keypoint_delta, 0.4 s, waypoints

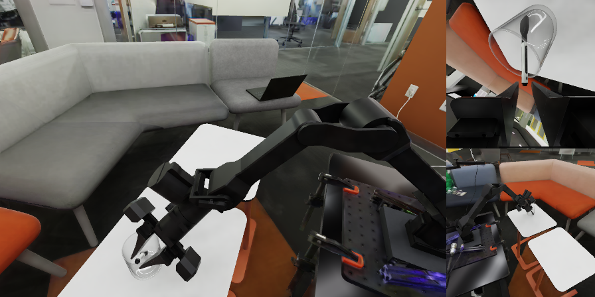R -147 467 226, -67 65 -34, 72 49 -49, 22. Camera 574, 3 60 80, 100 -6 0

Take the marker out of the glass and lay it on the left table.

R494506500515510490484489511
